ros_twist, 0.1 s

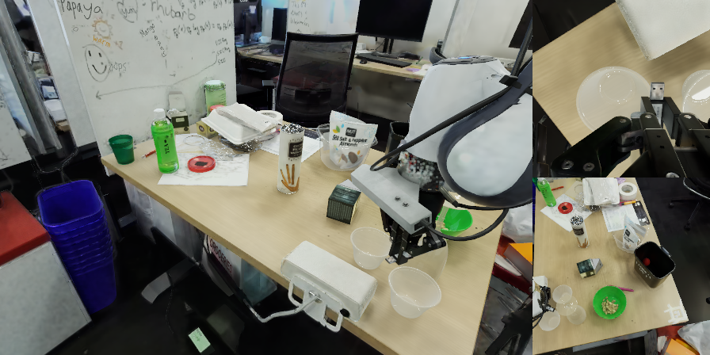R 405 68 113, -1 0 -100, 95 -32 -1, 16. Camera 258 521 527, 65 -55 -53, -63 -77 2

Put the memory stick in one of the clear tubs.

twist: {linear: {x: -0.107, y: 0.008, z: -0.043}, angular: {x: -0.04, y: -0.03, z: -0.02}}
gripper: {position: 0.000}
